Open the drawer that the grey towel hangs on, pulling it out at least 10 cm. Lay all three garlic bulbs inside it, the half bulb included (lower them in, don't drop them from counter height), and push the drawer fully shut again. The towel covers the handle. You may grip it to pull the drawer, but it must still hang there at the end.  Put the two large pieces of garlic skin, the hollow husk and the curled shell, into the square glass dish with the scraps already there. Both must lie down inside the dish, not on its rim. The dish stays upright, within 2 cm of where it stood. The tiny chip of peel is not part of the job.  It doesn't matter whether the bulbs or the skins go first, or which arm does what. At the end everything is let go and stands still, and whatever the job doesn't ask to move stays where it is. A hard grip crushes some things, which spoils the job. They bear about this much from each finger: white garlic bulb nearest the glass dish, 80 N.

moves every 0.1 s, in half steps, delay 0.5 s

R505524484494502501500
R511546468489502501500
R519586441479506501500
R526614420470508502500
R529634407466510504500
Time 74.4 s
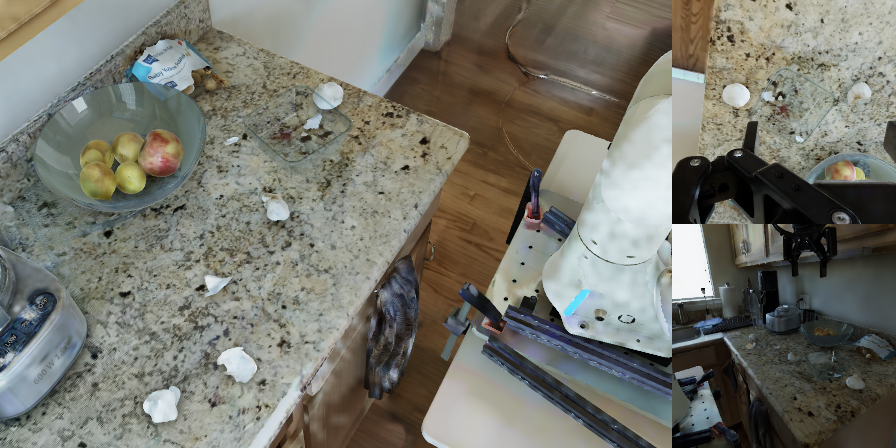C553 R521640472488599499471496404087e615557390

R530644403465510505500
R528648402465510505500
R528650405466510504500
R526652408468510502500
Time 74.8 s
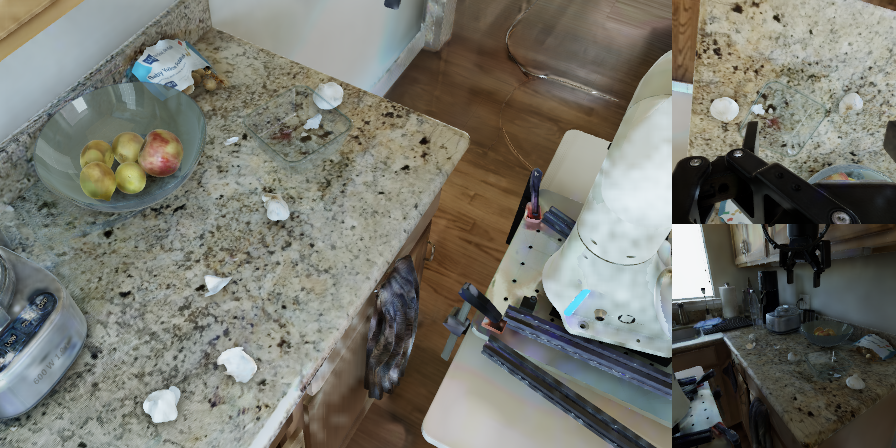C553 R524650465490599491469488406087e615557390

R526654410468510502500
R525656415469512500500
R527660419470512499500
R532664428478508498500
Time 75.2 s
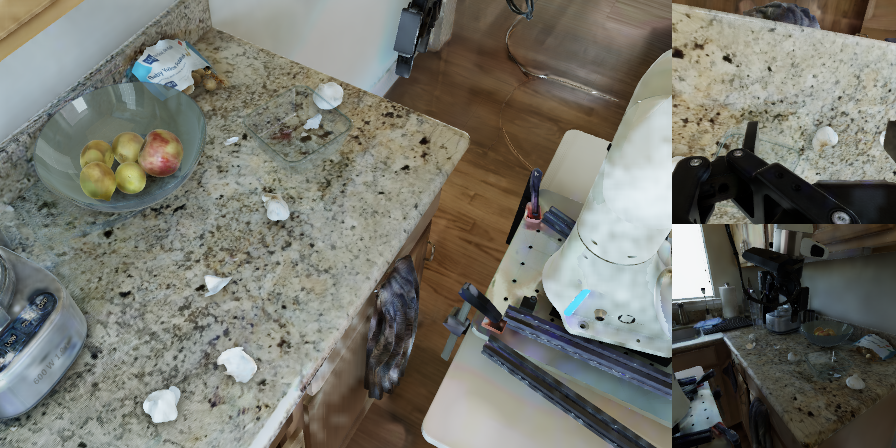C553 R529672450489596473464471411087e613557393

R540668437485506496500
R547664451497502495500
R551662462505498494500
R541650471515496491500
